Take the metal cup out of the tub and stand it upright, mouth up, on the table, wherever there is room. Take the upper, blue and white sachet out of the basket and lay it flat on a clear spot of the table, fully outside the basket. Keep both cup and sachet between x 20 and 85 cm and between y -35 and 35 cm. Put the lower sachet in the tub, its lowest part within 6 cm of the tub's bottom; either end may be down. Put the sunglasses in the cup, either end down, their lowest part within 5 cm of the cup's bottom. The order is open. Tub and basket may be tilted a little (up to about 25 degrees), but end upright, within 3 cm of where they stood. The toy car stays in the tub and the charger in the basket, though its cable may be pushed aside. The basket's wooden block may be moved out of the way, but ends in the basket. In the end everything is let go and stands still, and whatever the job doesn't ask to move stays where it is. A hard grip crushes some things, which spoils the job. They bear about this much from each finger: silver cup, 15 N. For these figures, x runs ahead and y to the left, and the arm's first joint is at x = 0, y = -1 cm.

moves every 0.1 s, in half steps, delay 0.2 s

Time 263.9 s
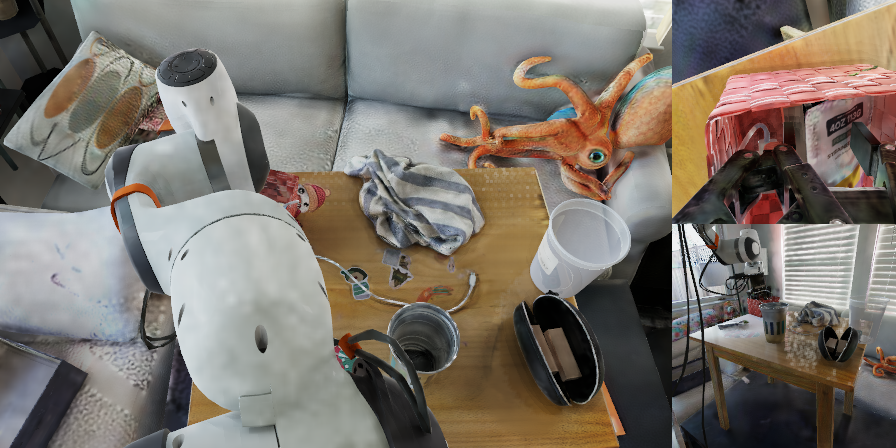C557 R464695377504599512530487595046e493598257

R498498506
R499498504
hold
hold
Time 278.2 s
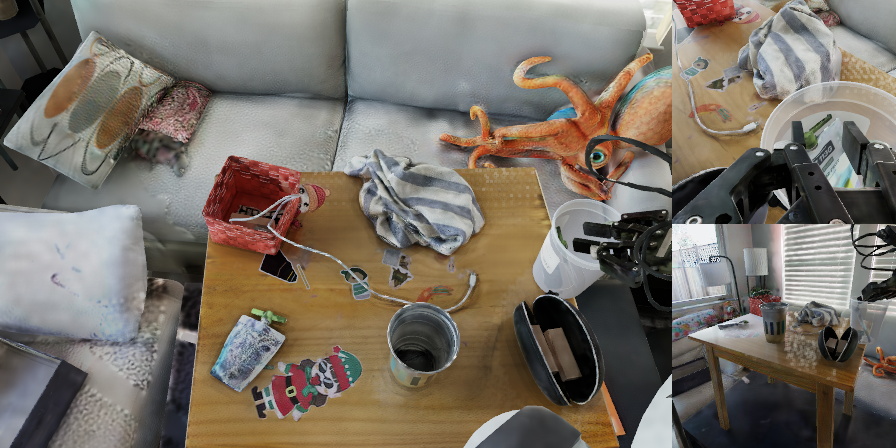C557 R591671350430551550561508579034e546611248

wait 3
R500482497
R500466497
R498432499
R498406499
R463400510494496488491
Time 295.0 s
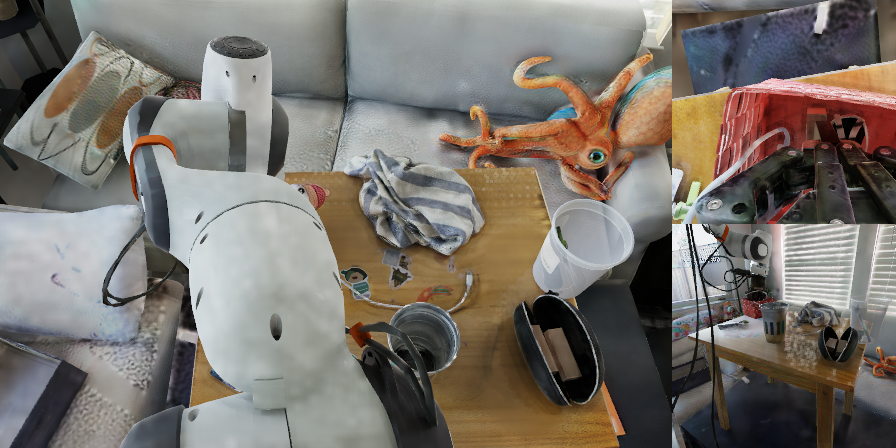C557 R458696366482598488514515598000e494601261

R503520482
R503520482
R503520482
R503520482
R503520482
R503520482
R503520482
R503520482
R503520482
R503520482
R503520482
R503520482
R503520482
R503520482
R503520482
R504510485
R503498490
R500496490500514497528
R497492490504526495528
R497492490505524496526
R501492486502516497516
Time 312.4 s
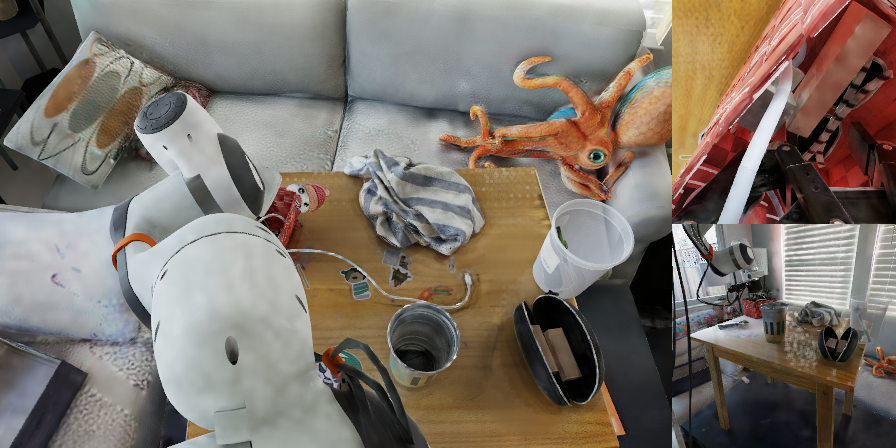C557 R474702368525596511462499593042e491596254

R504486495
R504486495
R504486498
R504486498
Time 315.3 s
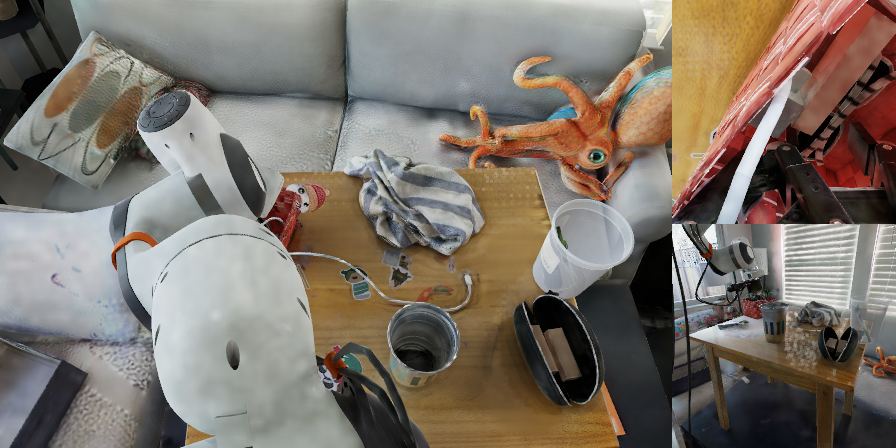C557 R475702366525597509462501593042e491596253

R501506508
R501506508
R500504507
R501504506
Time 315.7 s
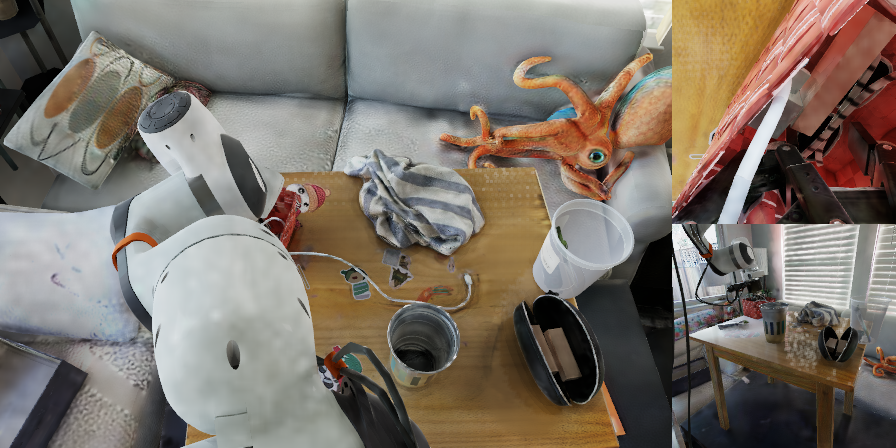C557 R475702367524597510462500592042e492596253

R502504504
R500504503
R500504503
R500504503
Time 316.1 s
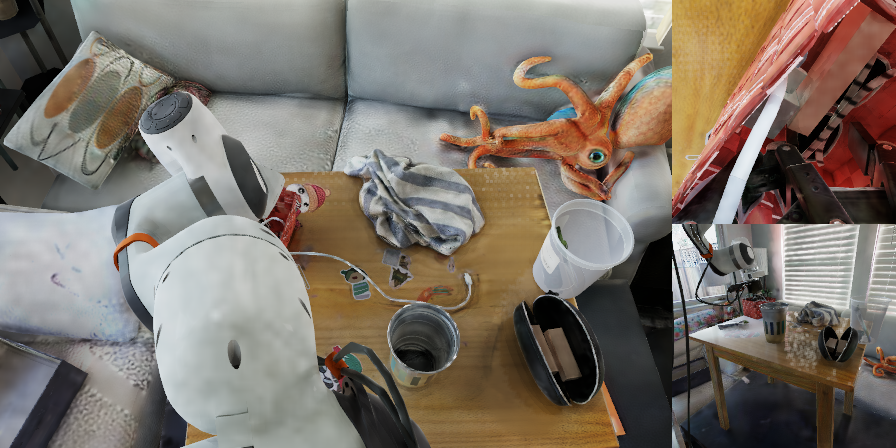C557 R475702367524597510462499592042e492596253

R500504503
R502504501
hold
hold
hold
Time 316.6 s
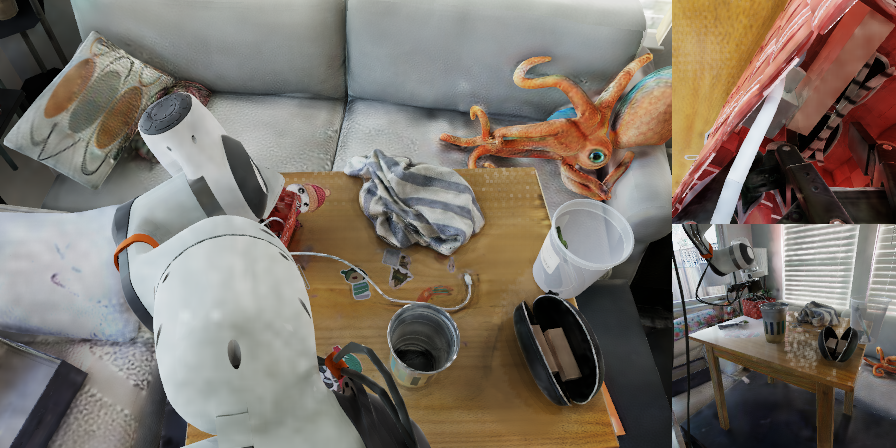C557 R475702367524596511462499593042e492596253

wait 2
R500504500500500500460
R500504500500500500460
R500504500500500500460
R498506499498500499466
R498506499498500499466
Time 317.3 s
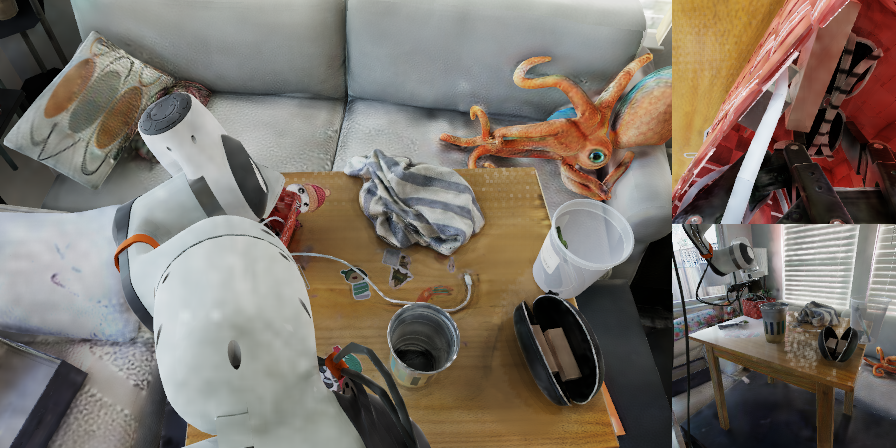C557 R475702368524596511462499593033e492595253

R498506499498500499466
R498506499
R498506499
R498506499
R498506499
R498506499
R498506499
R498506499
R498506499
R498506499
R498506499
R498506499
R498506499
R498506499
R498506499
R498506499
R498506499
R498506499
R496492499
R496478499
R492460501
R490442503
R486408505
R485378504
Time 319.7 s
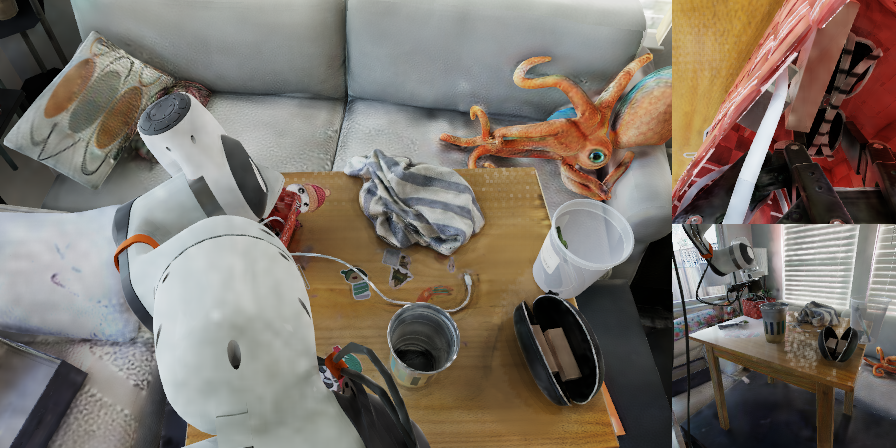C557 R475702368525596511462499592033e492595253

R480356503
R477344498
R474344495495498504490
R473348492495498504490
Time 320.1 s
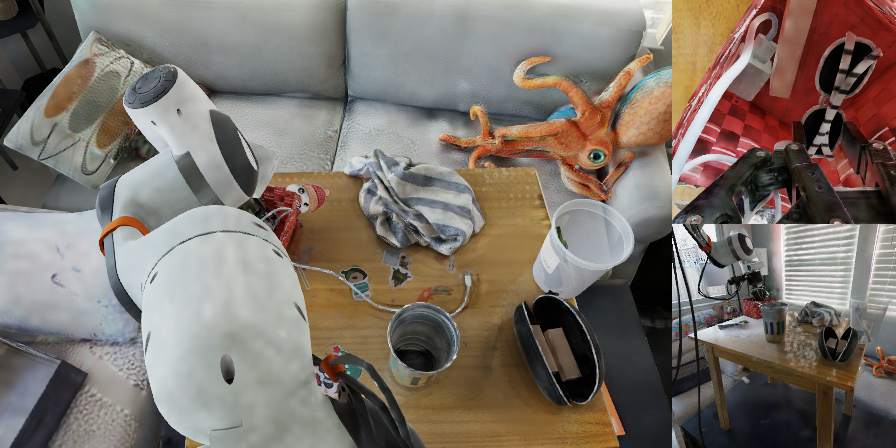C557 R474691370526596512463498593033e491595252

R476370492494498505490
R477392490494496505490
R481424488494496505490
R484448485494496505490
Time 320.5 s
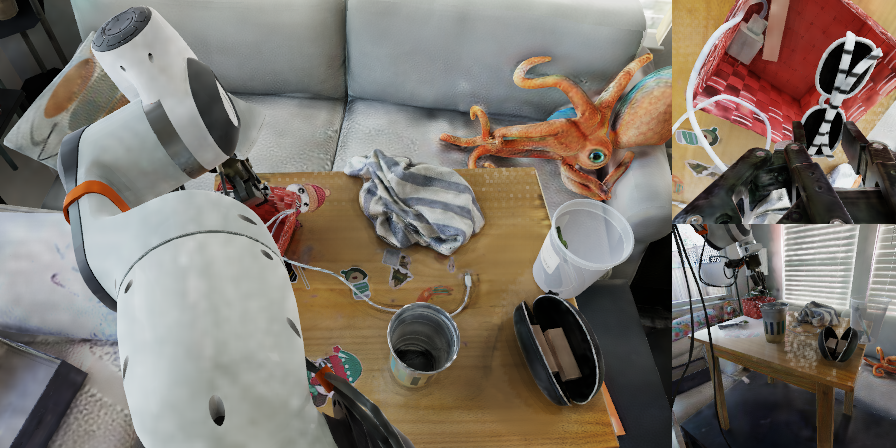C557 R473673372527596513464498593033e490594249

R485462484494496505490
R486468482492496504490
R486468482492496504490
R485468484494496505490
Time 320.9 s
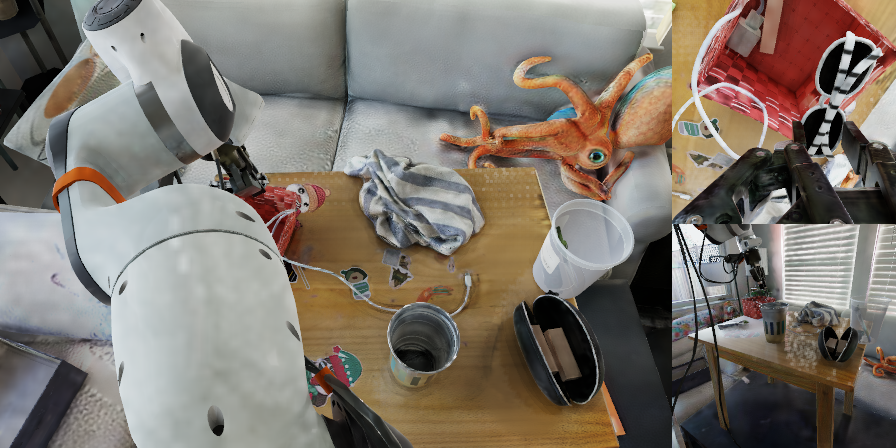C557 R472669372526596513464497593033e490594249

R487470488495496504490
R493478490
R499488492
R502496494
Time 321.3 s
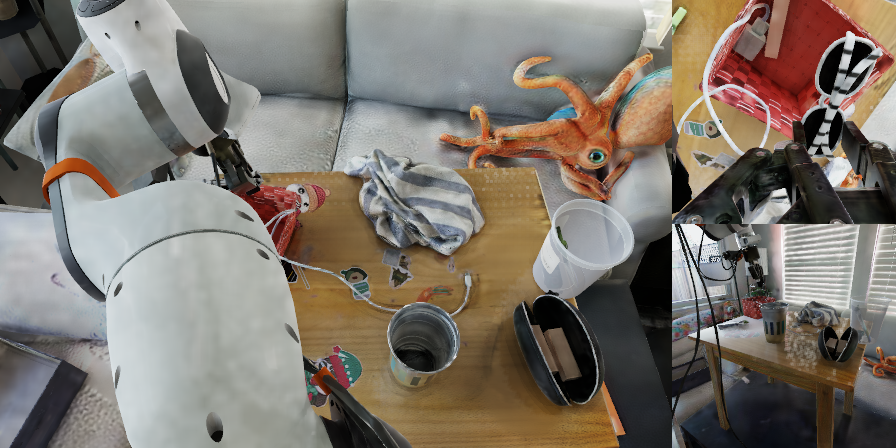C557 R470666371524596511463499593033e490594249

R504500498
R504502498
R503502500
R503502500
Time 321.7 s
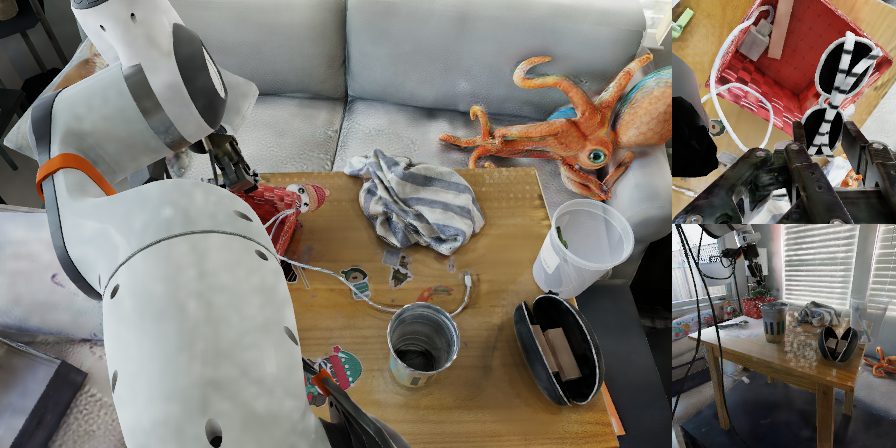C557 R470665370524596510462500593033e490593249

R503502500
R503502500
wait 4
R509502484499490502490
R518502469498482503490
R539500441492464507490
R554498418492450511490
R565496399489438514490
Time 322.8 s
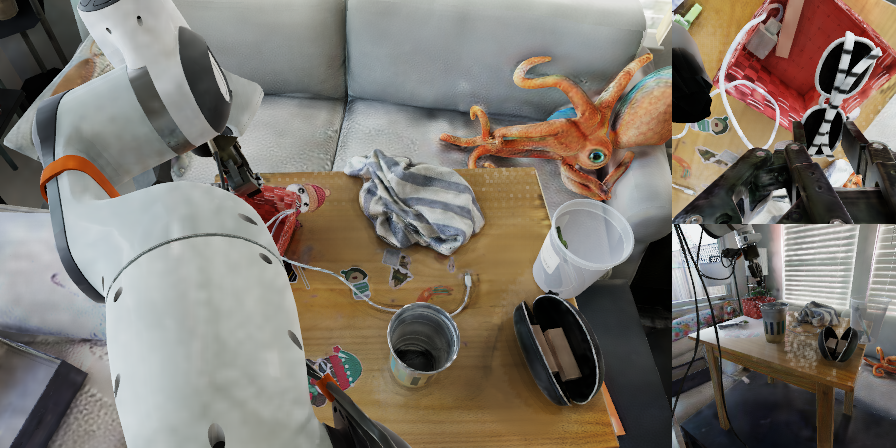C557 R472666368523597509457502590033e491592247

R573496385491432516490
R574502381491428516490
R574508381491428516490
R572528387492434514490
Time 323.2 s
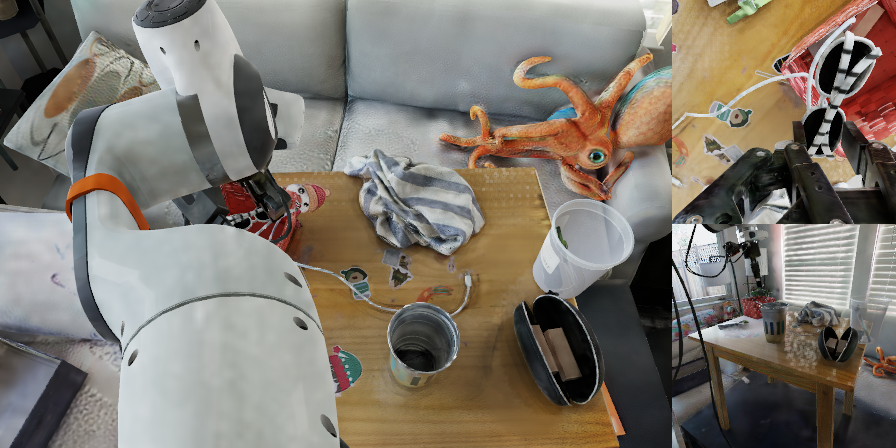C557 R480665355514599506432505573033e494587234

R568546391494440515490
R564576401496450512490
R559596407497458510490
R551610421500466507490
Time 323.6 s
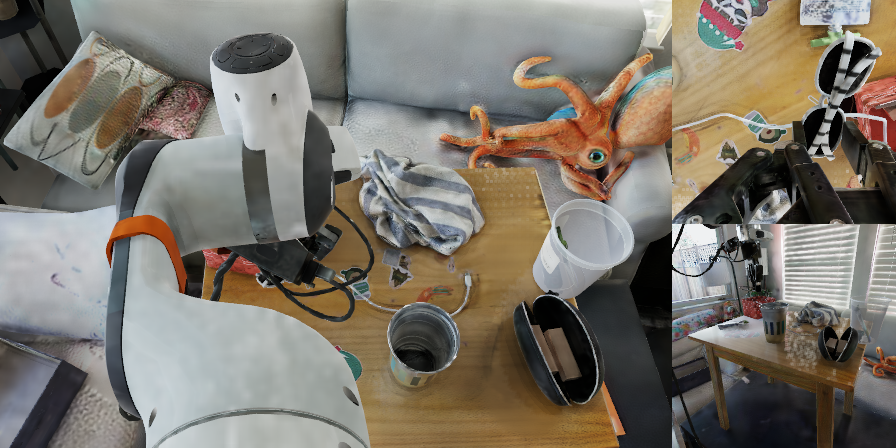C557 R491669338505600500412504546033e496584219

R543614432502472507490
R529608457504482505490
R517598478506490505490
R508576493508496503490
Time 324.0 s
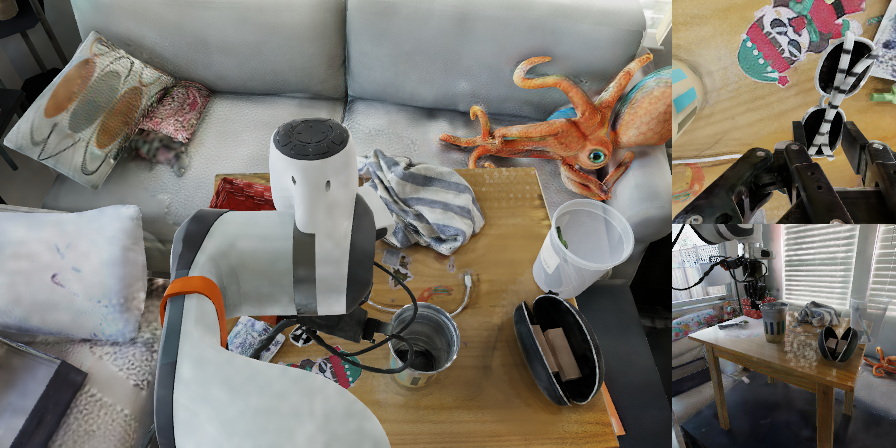C557 R499686326501600497405502530033e497584213

R504558505506498502490
R503546512
R502540517
R503528520
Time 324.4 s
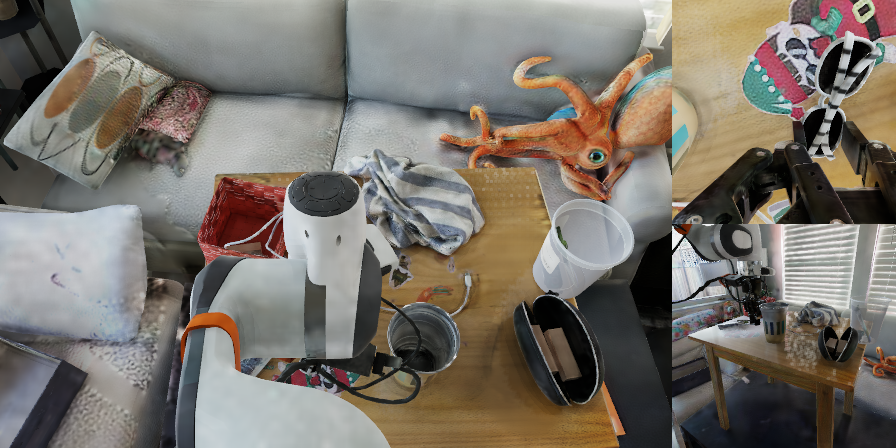C557 R500698322501600497404501527033e497584213

R503518520
R503508520
R503502520
R503500520
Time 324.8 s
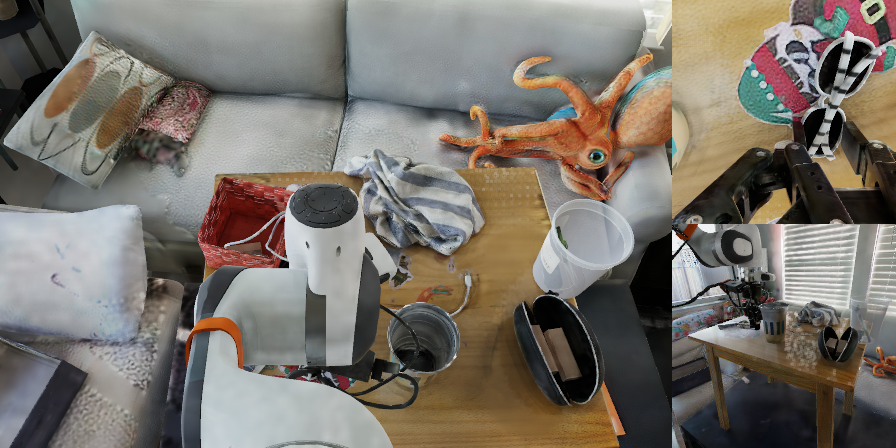C557 R500702322500600497404501527033e497584215

R502502517
R502502511
R500502507
R496500505
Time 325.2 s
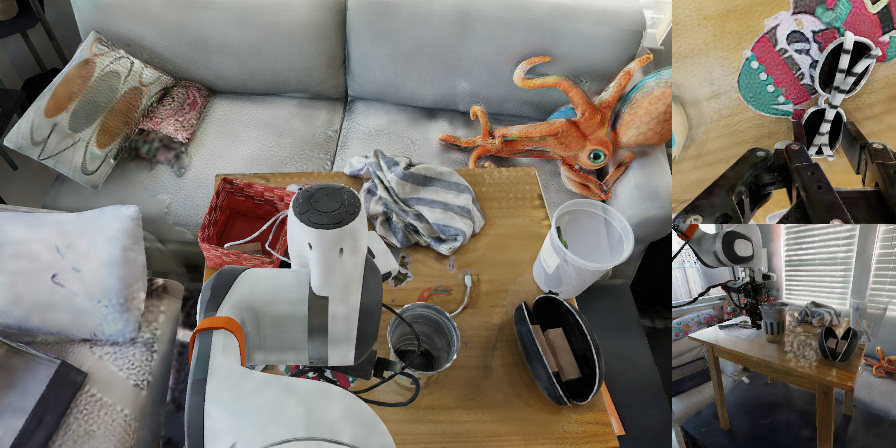C557 R500702323500600499404500527033e498584216

R496498505
R496496505
R498496503
hold
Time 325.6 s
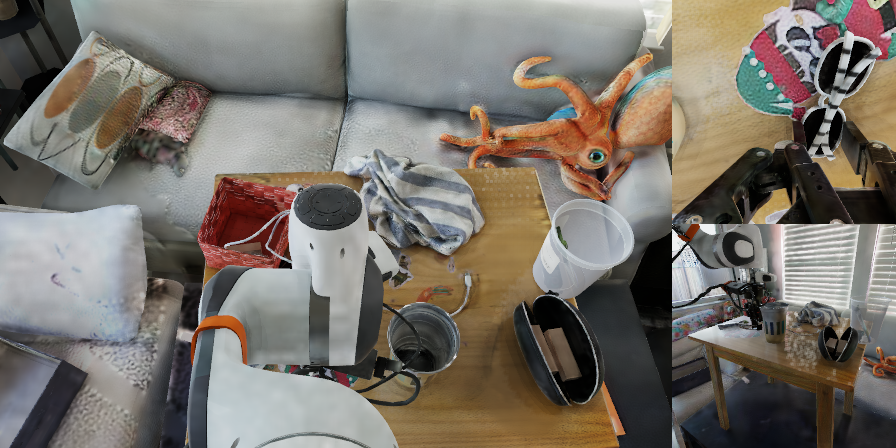C557 R500703324500600499404500527033e498584216

hold
hold
R501500498500500500514
R501500498500500500513
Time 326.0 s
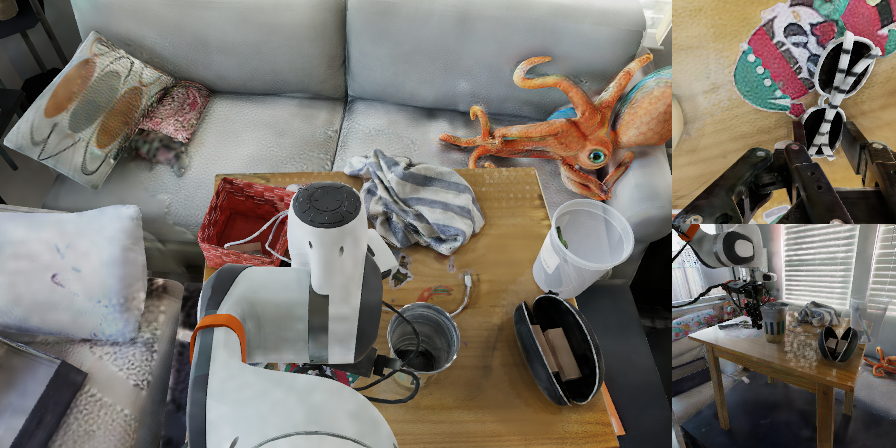C557 R500702324500600500404500527033e498584216

R501500498500500500513
R500500497500500500507
hold
hold
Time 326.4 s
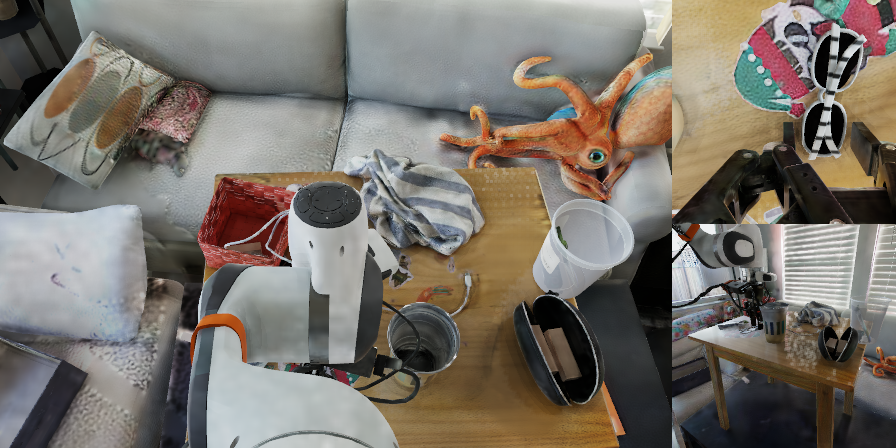C557 R500702324500600500404500527046e498584216

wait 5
R501500498485514506500
R501498498472528511500
R503498502461540516500
R505498514455546517500
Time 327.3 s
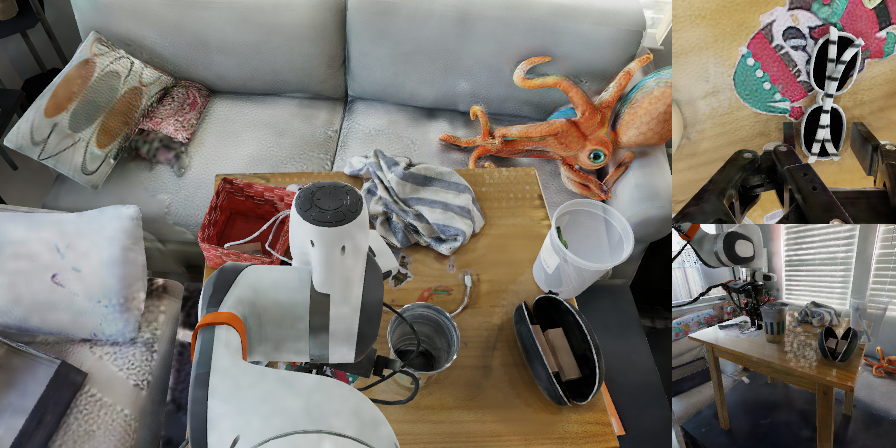C557 R500702323498600497404499529046e498584218

R507502518447536521500
R508504519442524524500
R510506520440512527500
R509508522437506531500
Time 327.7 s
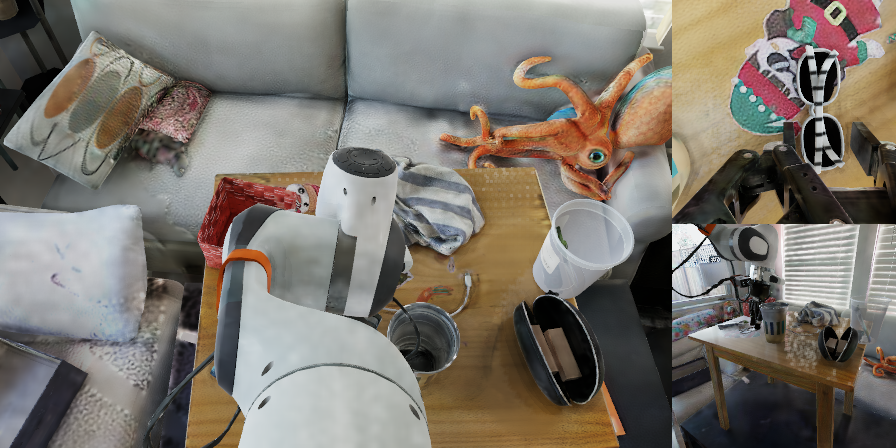C557 R499701321486596477411498546046e500586228

R509510522436502532500
R509512522437500535500
R509512524455500524500
R511510526472500514500
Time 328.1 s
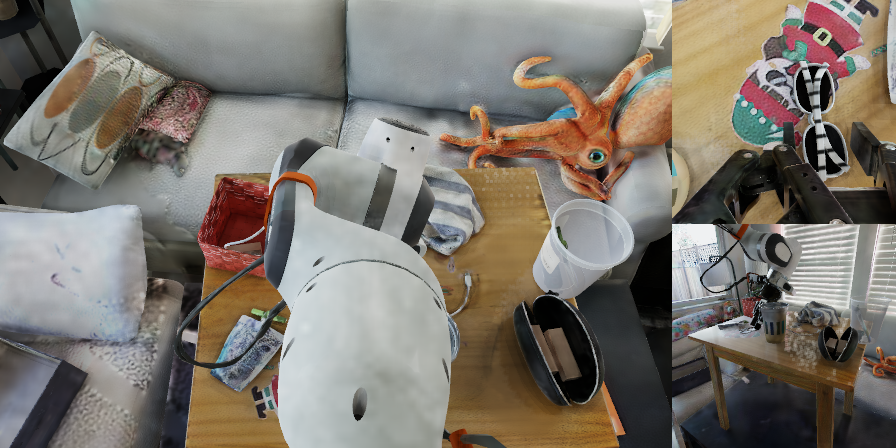C557 R499701321471582451414499550046e503592247

R510504520485500506500
R508498516
R507498510497500500460
R507498508497502500460
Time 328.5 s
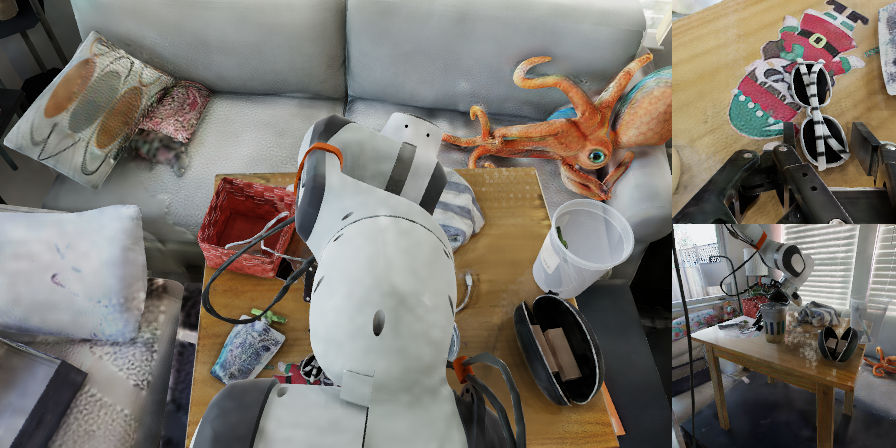C557 R499703323465571439413500550046e505600260

R508498503497502500460
R506500502498502499467
R503500500498500499469
R500500500500500500469
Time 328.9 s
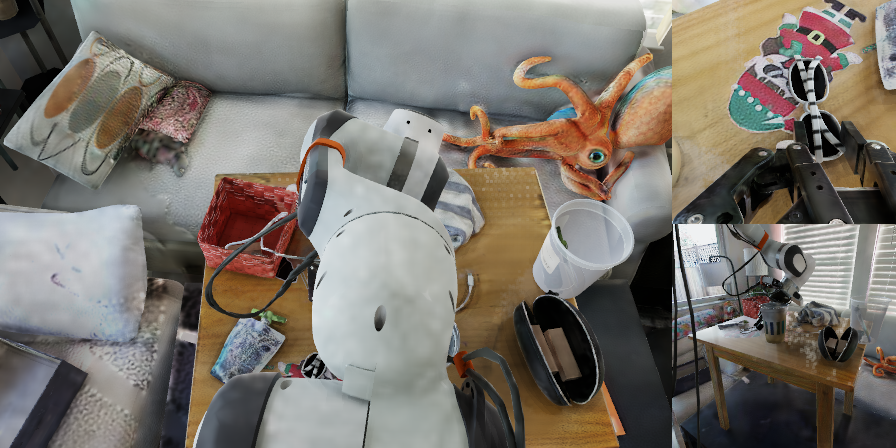C557 R500702324464570439413500550031e506601261

R498500499500500500469
hold
hold
hold
